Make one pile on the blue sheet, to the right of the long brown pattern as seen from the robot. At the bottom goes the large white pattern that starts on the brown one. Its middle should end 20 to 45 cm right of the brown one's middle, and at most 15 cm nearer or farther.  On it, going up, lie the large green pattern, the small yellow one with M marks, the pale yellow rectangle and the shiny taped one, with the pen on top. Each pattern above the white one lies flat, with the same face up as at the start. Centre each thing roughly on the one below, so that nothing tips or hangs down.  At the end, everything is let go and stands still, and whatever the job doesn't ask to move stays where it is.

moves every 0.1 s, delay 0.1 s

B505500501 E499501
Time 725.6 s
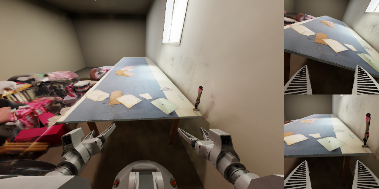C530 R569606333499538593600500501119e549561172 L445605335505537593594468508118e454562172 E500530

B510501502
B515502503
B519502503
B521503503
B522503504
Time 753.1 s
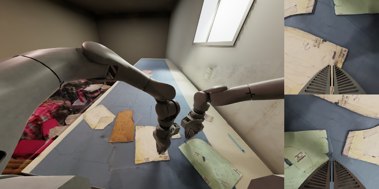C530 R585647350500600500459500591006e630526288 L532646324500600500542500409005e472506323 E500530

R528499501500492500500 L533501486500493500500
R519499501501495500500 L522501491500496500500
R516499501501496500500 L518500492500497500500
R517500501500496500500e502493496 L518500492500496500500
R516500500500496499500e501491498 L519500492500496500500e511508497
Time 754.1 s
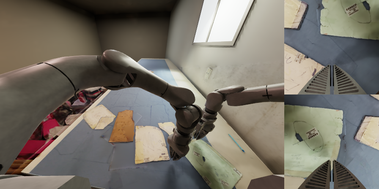C530 R599647350500600500446500584006e633524281 L548647318500600501553501415005e485510319 E500530

R507500500500498500500e500495500 L506499497
R507500500e500495501 L506499496499499500500
R505498503501498500500 L506499496
R504499502 L505500496500498500500
R504500501 L503500496
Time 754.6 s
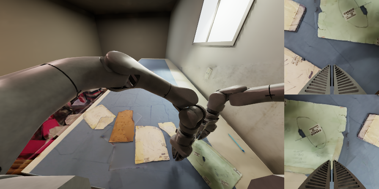C530 R601647350499600500444500583006e633523280 L551647317500600500555500417005e487511318 E500530

R503500501 L502500497
R502501501 L500499498
R502501501
R502501501
hold
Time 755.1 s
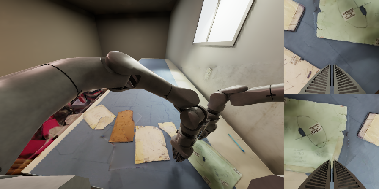C530 R601647350499600500444499583006e633524280 L551647317500600500556500417005e488511318 E500530

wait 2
B500496494
B499491489
B498486485
B498482483
B497479482
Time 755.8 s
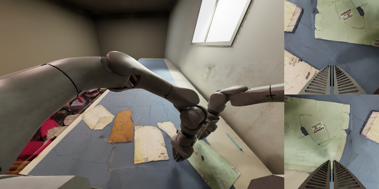C530 R603647349500600500445500583006e634524279 L553647316500600500555500417005e489511318 E500530

B497478482
B497478482
B497478482
B497478482
B497478482
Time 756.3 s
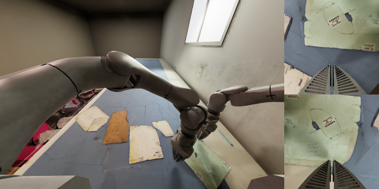C529 R603645346500600500444500583006e634522275 L552645312500600500556500417005e489509314 E500530

B497478482
B497478482
B497479482
B496479482
B496479482
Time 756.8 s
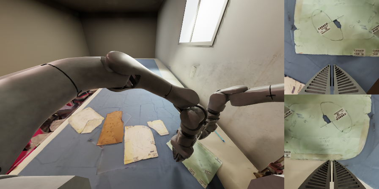C530 R603644349500600500446500584006e632521279 L552644317500600500554500416005e488508320 E500530

B497483487
B497488492
B498493497
hold
hold
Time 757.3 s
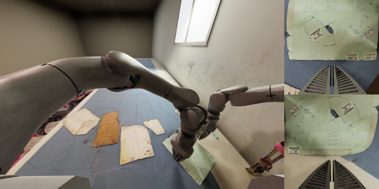C530 R599645346500600500445500583006e630522276 L549645313500600500555500417005e485510315 E500530

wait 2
R502504499 L501505498
R504508498499500499500 L501509496499501500500
R503507497 L501508497
R501506498 L500508498
R501506499 L499508499
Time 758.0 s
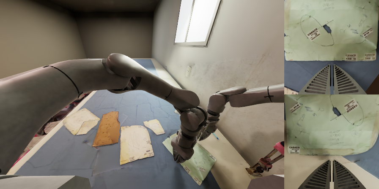C530 R600648346500600499444501583006e630522277 L549647312500600500555500416005e485511315 E500530

R502506499 L499508499
R502505500 L500507499e497508503
R501505500 L501507500e497508503
R500506500 L500507500
R501505500 L499506501
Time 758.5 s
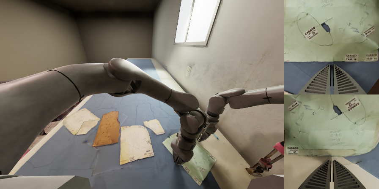C530 R600650345500600499444501583006e629523278 L549650312500600499554499416005e486514315 E500530

R501503500 L499505501
L499503501
L499502500
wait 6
R498501498
R495501497 L501500500
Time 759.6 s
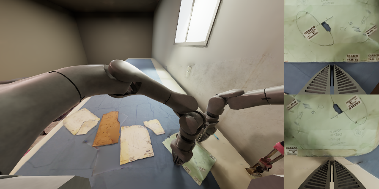C530 R600651345501600499445501583006e629523278 L549652312500600499554500416005e486515315 E500530

R494501496 L501500501
R494500495 L502500501
R495500495 L503499502
R497500495 L504498503
R496499494 L506496504
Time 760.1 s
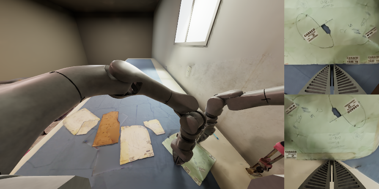C530 R598651345501600500445500583006e629523277 L549651312499600499554500416005e486515315 E500530

R494498492 L508494504
R493488491 L508484504
R492478491 L509474505
R491484494 L507480508
R491495495 L506491509502499498500
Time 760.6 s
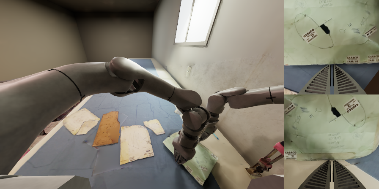C530 R598645345503600501445500584006e630522275 L550645312498600498553499415005e487513314 E500530

R492501491 L506496507
R492502491 L507497507
R492502492 L507497507
R493502492 L507497508
R493502492 L507497508
R492502492 L507497507
R487502492 L501497509
R481502493498501502500 L495497511502500498500
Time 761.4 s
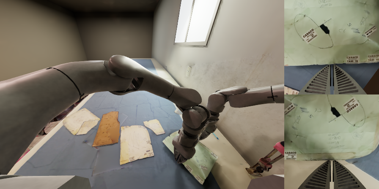C530 R597645344503600501445500584006e630522276 L549645312499600498553499415005e485511315 E500530

R473501494498502502500 L485497515502502498500
R468502494498503502500 L479497516502502498500
R463502494498503502500 L474497518501502499500
R462503494498503502500 L472497518501502499500
R460503492497503502500 L470497518502503499500
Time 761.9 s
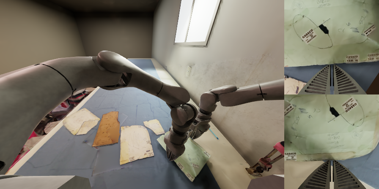C530 R585644347502600502450499587006e627520283 L536645316499600498548499412005e475508320 E500530

R461503491497503502500 L470497518502503498500
R461503491497503502500 L470497518501503498500
R461503491497503502500 L470496519501502498500e470491506
R461504491497503501500 L471496519501502499500e470492505
R461504491497503501500 L472496519502503499500
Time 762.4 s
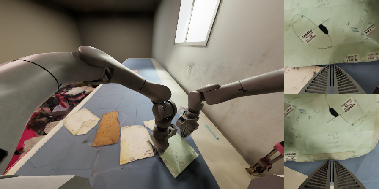C530 R569644349502600502457499590006e621520294 L518645321498600498541499409005e460506324 E500530

R461504491497503501500e485510521 L472497518502503498500
R461503491497503502500e485512520 L472497517501503498500
R462505487496503502500 L472496518501503498500
R462504489497503501500 L472496519502502498500
R461504491497503501500 L473496519502502498500
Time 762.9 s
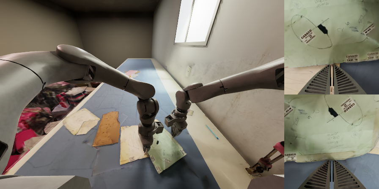C530 R553644350502600502465498594006e613523305 L500646326498600498534499406005e444505324 E500530

R461504491497503501500 L474496518502503498500
R461503492497502502500 L474496518502503497500
R461502492497502502500 L474497518501503497500
R460502493498503501500 L474496518501502497500
R460502494498503501500e473518516 L475496517501502498500
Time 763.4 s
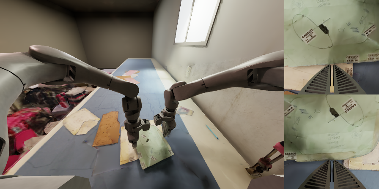C530 R537644351502600501472499596006e601527314 L482646332498600498527499404005e429504322 E500530

R460503494498502501500e473518514 L476496516501503498500e477489489
R461504493498502501500 L476496515501503497500e479486488
R475503493 L492494513502502496500
R478503494498501501500 L495496513502501497500
R475502495498502502500 L492499512502502497500
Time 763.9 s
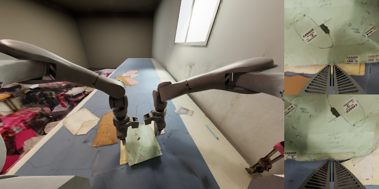C530 R524645352502600501477499597006e590533320 L468646337497600498523499403005e419502318 E500530

R477502495 L496498510501502497500
R482505495 L500500508501502496500e497492496
R482506496498500501500 L500502509501502497500e499493497
R482505496 L501500510502501497500
R486503495499500501500 L505500508501500497500
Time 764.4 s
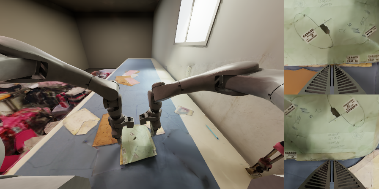C530 R517647352502600500479500598006e584536322 L461647339497600499520499402005e416500316 E500530

R488504494 L507501506501501497500
R489504495e493496503 L507502507501501497500
R489504495498500502500e493494503 L508502506501501497500
R488502497 L508501506501501497500
R489502497 L508501505501501497500
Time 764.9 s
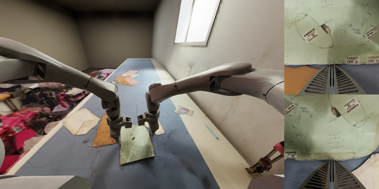C530 R515648352502600500481500598006e581536323 L458649340497600499519499402005e415501316 E500530

R489503496 L509502504501500497500
R490504495 L509502504501500497500
R490504494 L510502504501501497500
R491502494 L511500505501501497500
R492501495e497495502 L511499504501500497500
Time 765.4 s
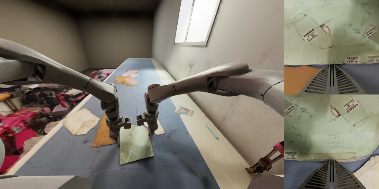C530 R514650352502600500481500598006e580537323 L457650340497600499518499402005e415502316 E500530

R493500495e498495502 L512498504501500497500
R492498496 L512498504501500497500
R492499496 L512498503500501497500
R493499495 L512498503500501497500
R493499495 L512498504501500497500
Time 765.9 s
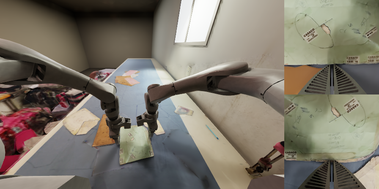C530 R514650352502600500481500598006e579536324 L457650340497600498518499402005e415502316 E500530

R493499495 L512498504501500497500
R493499495 L512498504501500497500
R493499495 L512498504501501497500
R497499496 L506498503501501497500
R502500497 L500499501501501497500
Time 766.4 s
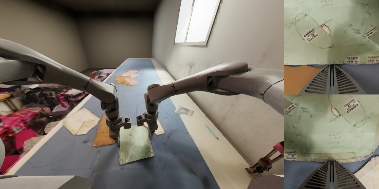C530 R514650352501600500481500598006e580536323 L457651340497600499518499402005e414501315 E500530

R505500498 L498498501501500497500
R508500500 L497498501
R507494501500503500500 L495490502
R504488502500505500500 L496482503
R504487503500511500540 L485482509501495500540
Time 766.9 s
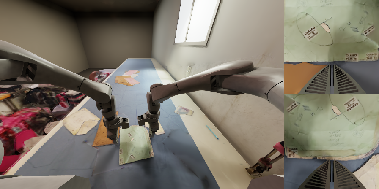C530 R515648352500600499483501599006e582535323 L455648340501600499518499402005e409500312 E500530

R507489505500517500540e499499501 L471486512501489500540
R511495504499519499540e499502500 L464492514500484500540
R511495509500519499540 L464496515500482500540
R511497508500519500540 L463499513500482500540
R513501504499519500528 L463499512501482500525e480508485
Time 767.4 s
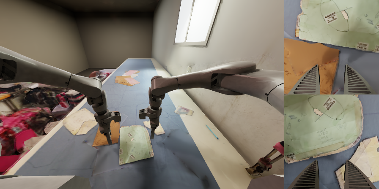C530 R518643357499600501514499599084e582536323 L440645345501600499541499409081e402499305 E500530

R514504503498520499513e499502500 L463499512501481500511
R513503506498520499500e499495502 L463500511500481500500
R511499513501519500500 L463500511500481500500
R510499513501518500500 L463500512500481500500
R511502509499519500500e502497500 L463500511500481500500
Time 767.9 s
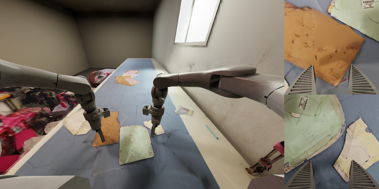C530 R523644360500600500546500589096e582539322 L422644351501600500567499426091e395502300 E500530

R511502509499519500500 L463499511500482500500
R510499514501519500500 L463499511500482500500
R510499512501519500500 L464500511500481500500
R511500512501520500500e507483501 L463500511500481501500
R511499513501520500500e506481501 L463501510499482501500
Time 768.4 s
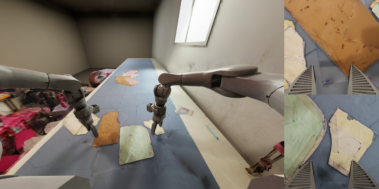C530 R528646362500600498572502569096e584537322 L404644357501600500587500451091e393504298 E500530

R508494519502519500500 L463501510499482500500
R508496515501518500500 L467500510500483500500
R507499509501512500500 L479500506500489500500
R506499506501508500500 L482500505500491500500
R504500503500506500500 L483500505500490500500
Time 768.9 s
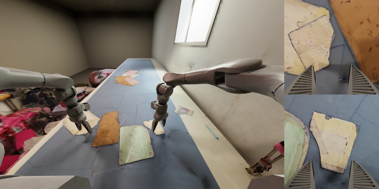C530 R531644367499600500587501550096e586533322 L390645361500600500596500473091e394506300 E500530

R504500504500506500500 L483500505500491500500e508499509
R503500504500505500500 L486500504500493500500e508498509
R503499503500504500500e500492501 L492495511501496500500
R502499502e500491501 L494497509501496500500
R498497503 L493500504500496500500
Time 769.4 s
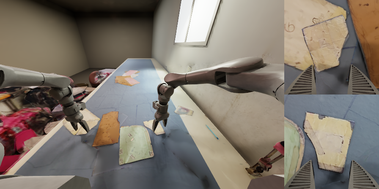C530 R533645368500600500590500544096e587532321 L384645362500600500599500484091e396506303 E500530

R498499501 L494500502500496500500
L496499503500497500500
L496499502500497500500
L496499502
L496499502500497499500
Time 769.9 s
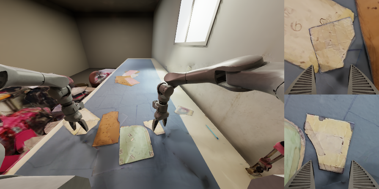C530 R532644368499600500590501543096e587531322 L381645363500600500599500489091e397507304 E500530

L496500502
L499500500e505497504
Le504496503
L502496508
L503497506
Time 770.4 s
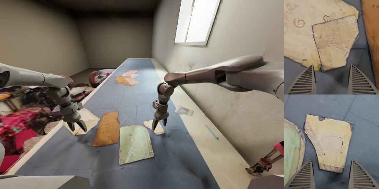C530 R532644368499600500590501543096e587531322 L380645362500600499600500491091e398507305 E500530

L502498505
hold
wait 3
R501506498 L500506501
R501511497500501500500 L501511501
R502511497 L501511500
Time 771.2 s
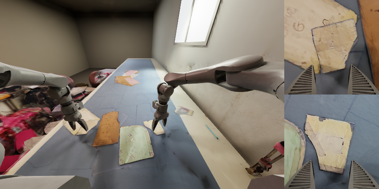C530 R532646368499600500590501543096e587531322 L380646364501600500600499491091e399508306 E500530

R503510498 L501509500
R503510499 L502508500
R503510499 L502508500
R503509499500501499500 L501507500500499500500
R502507499 L501506500
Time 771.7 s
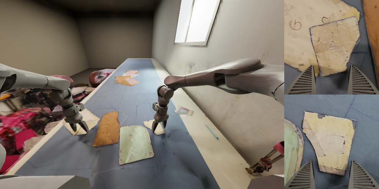C530 R532649368499600500591501542096e587533321 L380650364501600500600499492091e400510307 E500530

R501507499 L501506499
R501507498 L501506500
R501506499 L501505500
R502505500 L501504500
R502504500 L501503499
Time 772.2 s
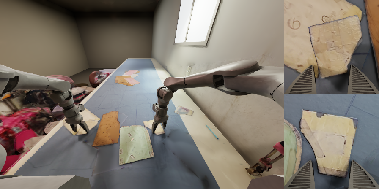C530 R532651367499600500591501541096e587535321 L380651364500600500600500492091e400511308 E500530

R502503500 L501503499
R502503500 L502503499
R502503500 L502503499
R502502500 L501503499
R502501500 L501502499
L501502499
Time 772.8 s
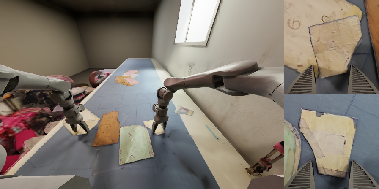C530 R532652367499600500591501541096e587535321 L380652364500600500600500492091e400511308 E500530

L501502499
L501502499
L501503499
R500501500 L501503499
R500502500 L501502499
L501502499
L501502499
L501503499
L501503499
L501502499
L501502499
L501503499
L501503499
R500501500 L501502499500500500496
R500500500 L501501499
R501500500500500500495 L502501499500500500495
R501500500500500500495 L503501499499500499493
